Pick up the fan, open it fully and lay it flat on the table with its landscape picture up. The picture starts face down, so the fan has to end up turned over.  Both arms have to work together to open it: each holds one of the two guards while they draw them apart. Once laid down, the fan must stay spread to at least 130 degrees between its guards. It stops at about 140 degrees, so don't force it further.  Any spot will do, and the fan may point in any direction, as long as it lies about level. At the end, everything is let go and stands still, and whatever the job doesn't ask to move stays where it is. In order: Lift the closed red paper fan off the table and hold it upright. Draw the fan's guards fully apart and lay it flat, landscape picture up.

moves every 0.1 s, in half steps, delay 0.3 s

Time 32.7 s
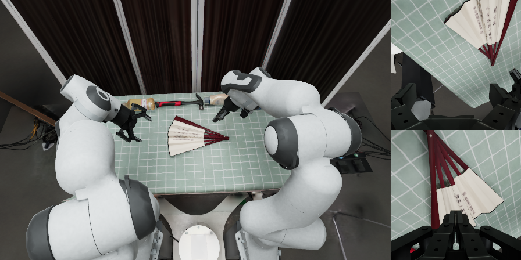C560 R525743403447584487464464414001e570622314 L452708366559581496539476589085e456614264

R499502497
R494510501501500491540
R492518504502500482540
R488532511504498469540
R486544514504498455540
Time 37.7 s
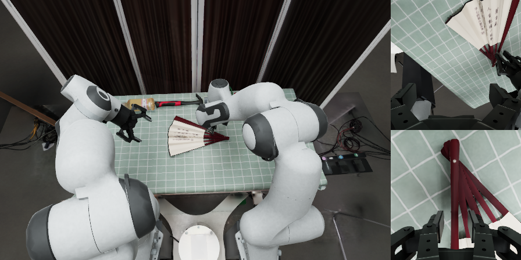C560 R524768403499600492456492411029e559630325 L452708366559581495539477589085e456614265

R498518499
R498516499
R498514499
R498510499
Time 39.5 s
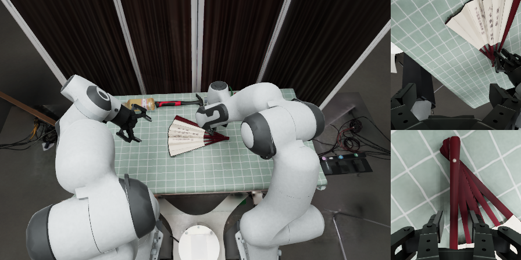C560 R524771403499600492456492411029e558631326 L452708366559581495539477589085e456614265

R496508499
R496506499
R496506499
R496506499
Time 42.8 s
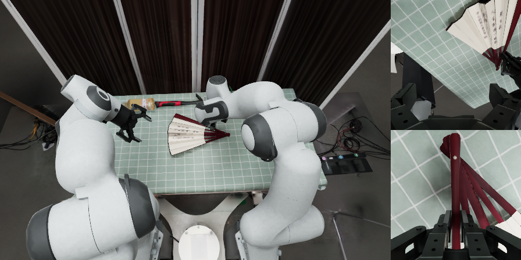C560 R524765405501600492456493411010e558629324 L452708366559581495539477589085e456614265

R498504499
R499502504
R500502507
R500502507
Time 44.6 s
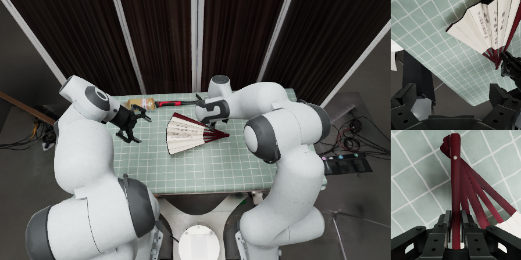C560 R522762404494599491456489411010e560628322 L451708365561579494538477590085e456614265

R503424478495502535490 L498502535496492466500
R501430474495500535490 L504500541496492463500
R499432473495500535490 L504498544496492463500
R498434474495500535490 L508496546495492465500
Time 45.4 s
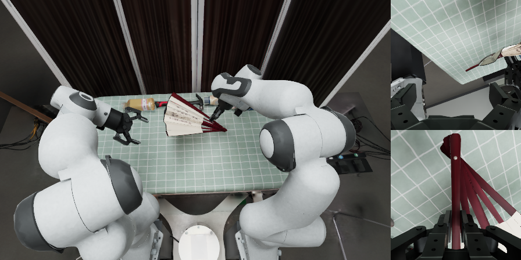C560 R521742405454588490462471412010e567622313 L450709365577564494528475593085e449613273

R489442473494502537490 L521498548496490466500
R487444472494502537490 L524498550496490466500
R487446472494502537490 L526498551496492466500
R486450474494502537490 L530500552496492466500
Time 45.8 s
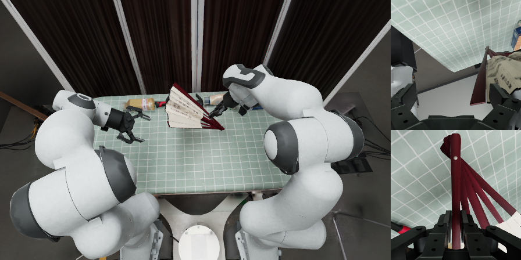C560 R520734404437577490467462413010e569620310 L454709368584554495522474594085e445613279

R485452473494502537490 L535500552496492466500
R482454473494502537490 L540502551496492466500
R480456472494502537490 L543502551495492468500
R479460474494502537490 L547502548495492468500
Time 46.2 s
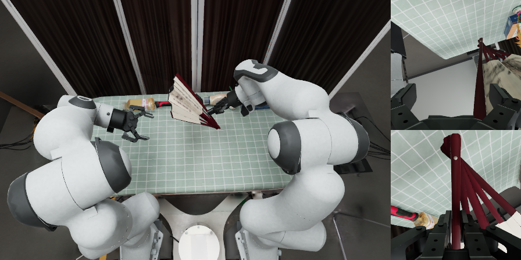C560 R517726403422562491474455414010e571620309 L458708370591542497515474595085e442613283

R476464474494500537490 L550502548495492468500
R475470476493500539490 L552502547497490469500
R472476477492500540490 L555504544497490469500
R470484480492502540490 L557506541494490469500
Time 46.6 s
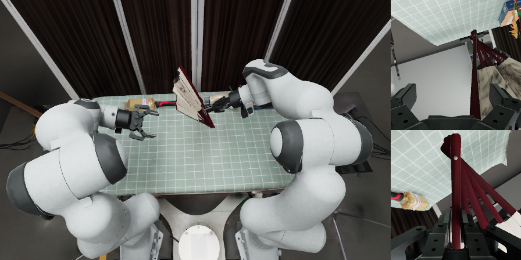C560 R513718401410543492483450415010e573620310 L465708374596528499509474596085e439614289

R469490482492502540490 L556506535494490469500
R475496483494500530490 L542508531497492476500
R477498484494498527490 L537508527497492479500
R478498485494498523490 L531506526496492481500
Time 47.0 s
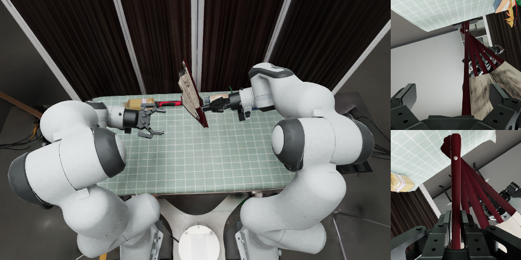C560 R509714399403525494492447416010e574621311 L473708377599517501503476597085e437615294

R478496485493498522490 L531504526496492481500
R480498487494498520490 L529504525498492482500
R486498486493498517490 L523506523498492484500
R486500486494498516490 L522508522498492484500
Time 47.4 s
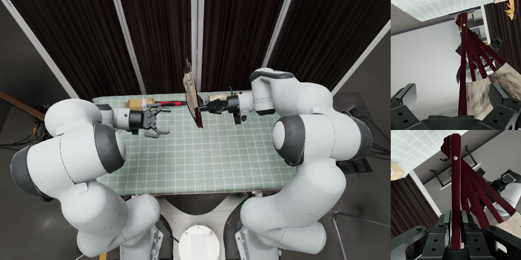C560 R506713399401513495497446416010e576623314 L478708378600510502501477597085e436616297

R486500486494498516490 L522506522497492486500
R484502484494498516490 L523506523498492484500
R486502486493496514490 L522506522497492486500
R490504486493496510490 L516508523498492489500
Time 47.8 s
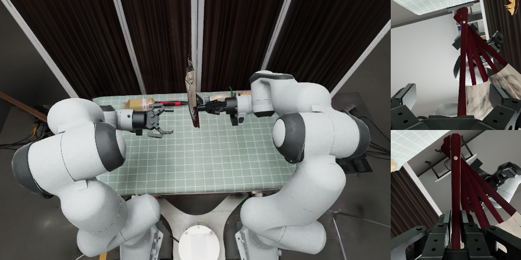C560 R504712399400507496500446416010e576624316 L481708378600506502499478597085e436616298

R495504487494496508490 L512508522498492489500
R498502489496496507490 L507506522498492492500
R498500489494496506490 L505506521498494492500
R498500489495496504490 L505506521500494493500
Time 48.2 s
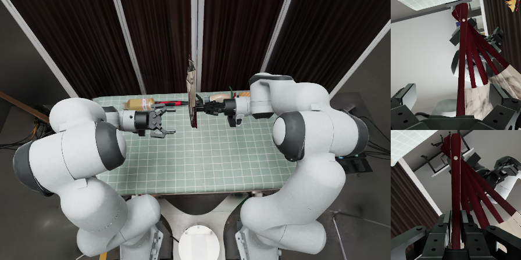C560 R503713398400503496502445416010e577625318 L482708379600503503498478598085e436616299

R497502491495496504490 L505506521500494493500
R497502493 L505508518499494494500
R499502494 L504508512
L502506508
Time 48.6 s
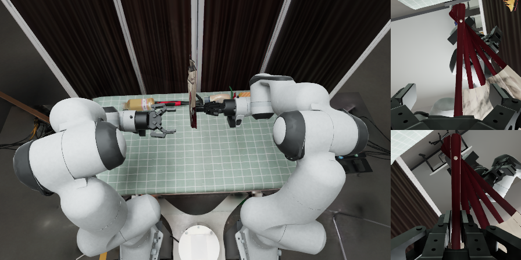C560 R502712397400501495504445417010e577625318 L483707380600502505496478598085e435617300

L500502507
L498498506
L498496506
L499498504
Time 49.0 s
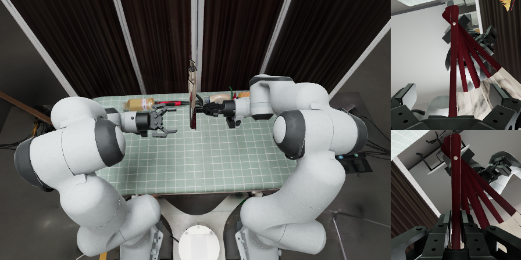C560 R502713397400499494505444417010e577626319 L483709381600499506493479598085e435617302

hold
hold
hold
hold
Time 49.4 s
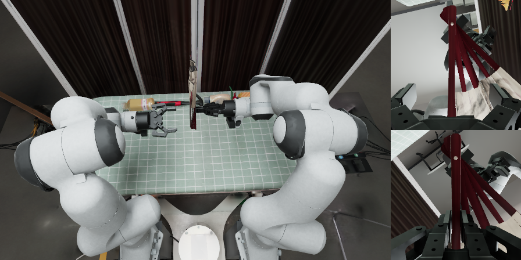C560 R502713397400499494505443418010e577626319 L483708381600499507493479597085e435618302

hold
L516502498500502500460
L532506500500502500460
L530506498500502500460
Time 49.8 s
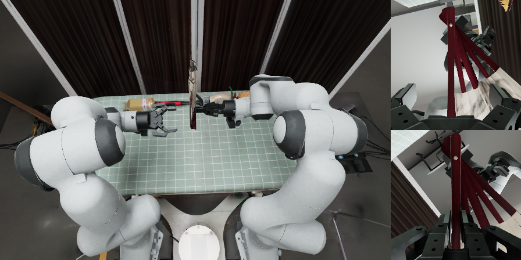C560 R502713397400499494505443418010e577626319 L483709382600500507494479597085e435618302

L534506499500502500462
L532506500501502498477
L529508500501500498487
L522508500
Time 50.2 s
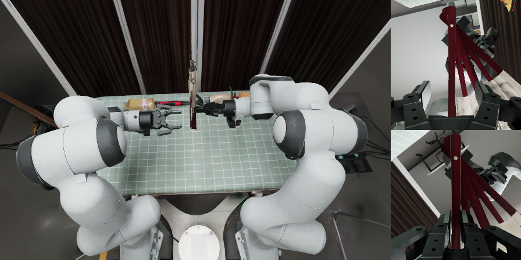C560 R502713397400500494505443418010e577626319 L487709382600500505495478598048e436618302

L519508501
L517506500
L517506500
L514506497
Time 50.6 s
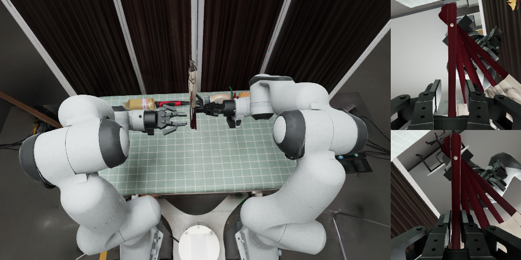C560 R502713397400500494505443418010e577626319 L492709382600501504496478598029e437618302

L514508497
L515508496
L511508495
L508508496
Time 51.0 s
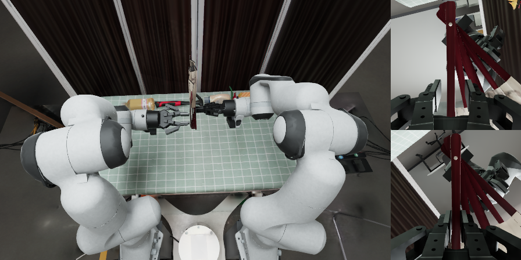C560 R502712397400500494505443418010e577626319 L494709382600501504497478597029e437617302

L503508495
L503508495
L502508494
L502508494
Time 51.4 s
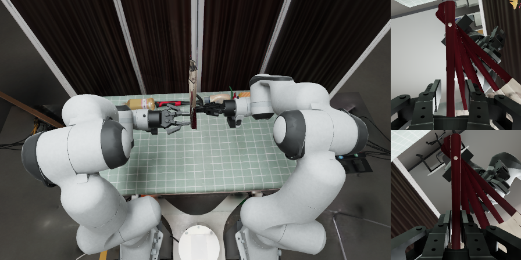C560 R503712397400500494505444418010e577626319 L495709382600501504496478597029e438618303

L502508494
L502506494
L501506496
L502504497
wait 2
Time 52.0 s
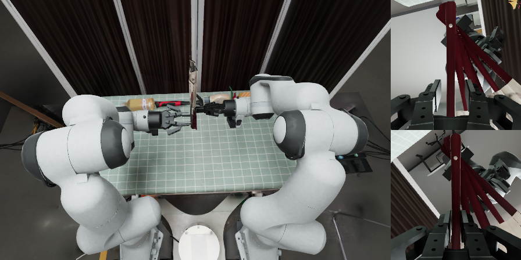C560 R503712397400500493505444418010e577626319 L495710382600500505495478597029e438618303

hold
hold
L500498500500500500470
L500498500500500500470
L500498500500500500472
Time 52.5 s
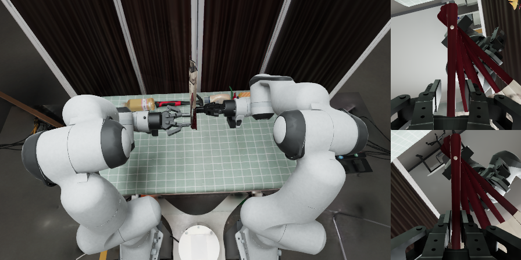C560 R503713397400500493505443418010e578626319 L495710382600500505495478597029e437618303

L500498500502502501487
L500498500502502501490
L500498500502502501490
L500498500502502501490
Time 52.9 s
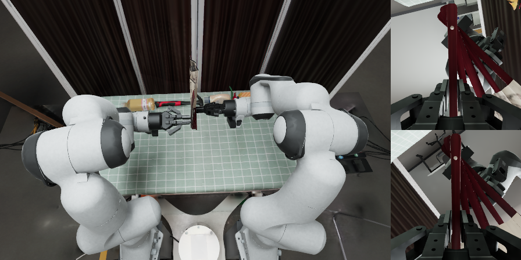C560 R503713397400500494505443418010e578626319 L495710382600500505495478597011e437618303

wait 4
R496500502
R496502502497502501490 L501498498503502502490
R497502505493502500490 L501500496508502503490
R496504507488500499490 L500500493511500502490
R496508509481500499490 L501502488516500501490
R497510512477500499490 L500502486521500502490
R495514514471500500490 L500504483525500502490
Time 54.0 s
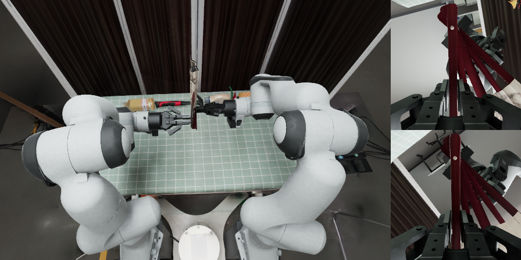C560 R503713397400500494505443418010e578626319 L495710381600500505495476597010e437618303

R494516513471498500490 L500506483525498502490
R493518514470498502490 L498506482527496503490
R493518514469498503490 L498508482527496503490
R491520513468496505490 L498508482527496503490
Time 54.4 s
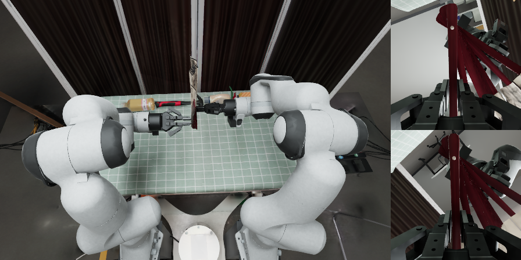C560 R503713398400502495502434425010e578626319 L496711380600500503497464593010e437618303

R491520513468496505490 L498508482527496503490
R491520513468496505490 L497508483527496503490
R489520512468496505490 L495508482527494503490
R491522510469496503490 L495510482524494504490
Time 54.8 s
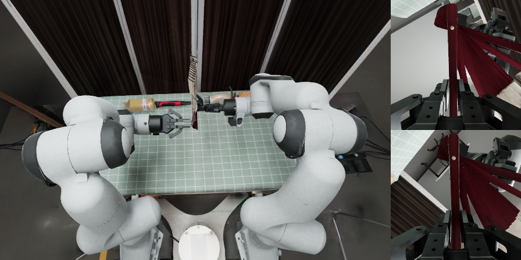C560 R503715400400503496501426433010e578627320 L496712378600499503497453588010e437618303

R489522509469494503490 L495510482524494504490
R489522509469494503490 L495510482524494504490
R489522509467494502490 L494510484525494505490
R487524508467494502490 L494512484525494505490
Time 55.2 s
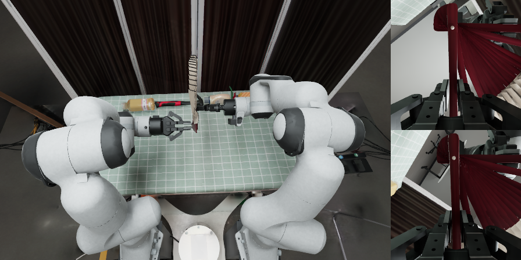C560 R504717402400502497500416445010e579628323 L496713375600499503497440580010e438618303

R488524507467494502490 L494514484525494505490
R487526505469494503490 L494516484525494505490
R488526504469494503490 L494516484525496505490
R488528504470494502490 L496518485524496504490
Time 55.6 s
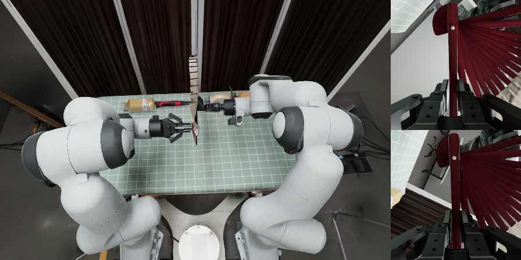C560 R504719403400501497500409458010e579630325 L496714374600499503497429571010e438618303

R488528504468494500490 L495518487524496504490
R488528504468494500490 L496520488524494504490
R488530504468494500490 L498522489524494504490
R489528502476494500490 L497520491518494505490
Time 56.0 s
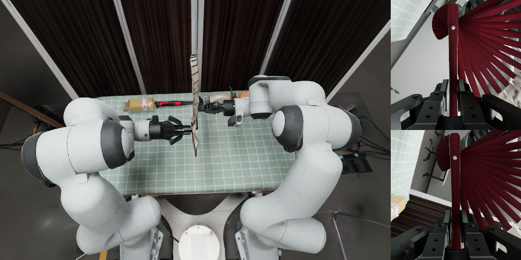C560 R503720404400501497500405469010e579631326 L496715372600499503498421562010e437618303

R491528503481494499490 L496518495512494503490
R492524502487494501490 L497516498505494503490
R493522503493494500490 L496512499
R493520503494494501490 L497510501
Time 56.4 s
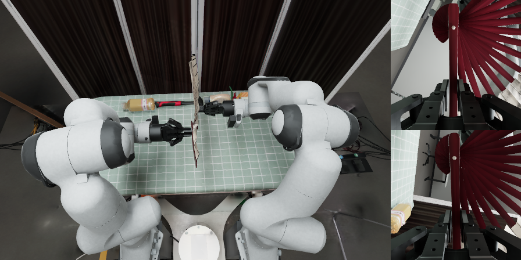C560 R503722404400500497500402481010e579632328 L496717370600499503498414551010e437618303

R496520502496494499490 L497510501
R496518502496494499490 L497510501
R496518502497494501490 L497510501
R496518502497494501490 L497510501
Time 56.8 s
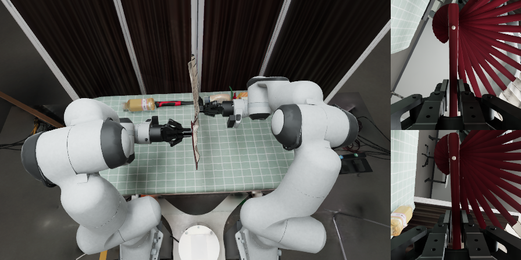C560 R502723404400500497501401484010e579633329 L496717370600500503498413549010e437618303

R499514502 L497506501
R502510501
R506504502
R509500501 L501496503
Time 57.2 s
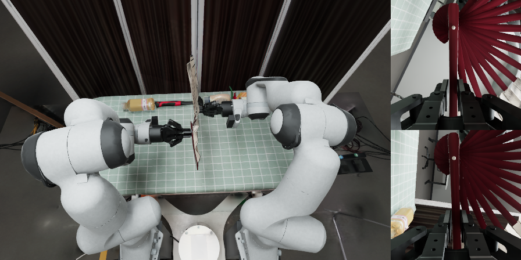C560 R501724404400500495501401486010e579634330 L496719370600501504499413549010e437618303

R509498501 L501494503
R509498501 L499494502
R509498501 L499494502
R507498500 L497494501
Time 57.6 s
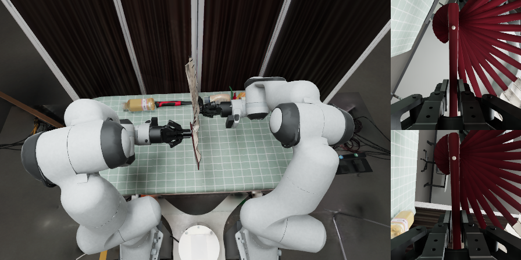C560 R501725404400499493502401486010e580635331 L496719370600501505499413550010e437618303

R507498500 L497496501
R506498499 L497496501
R506498499 L496496499
R506498499 L496496499
